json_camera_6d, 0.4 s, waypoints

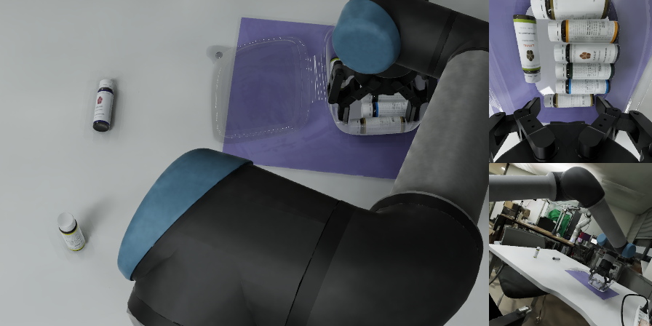R 188 -65 1142, 0 66 75, 100 -1 0, 84. Camera 1007, 0 -48 -88
{"arm": {"position": [0.188, -0.065, 1.142], "rotation": [-0.007, -0.750, 0.662, 1.000, -0.007, 0.003], "gripper": 0.084}}

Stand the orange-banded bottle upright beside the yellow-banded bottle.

{"arm": {"position": [0.189, -0.062, 1.144], "rotation": [-0.007, -0.750, 0.662, 1.000, -0.004, 0.005], "gripper": 0.085}}
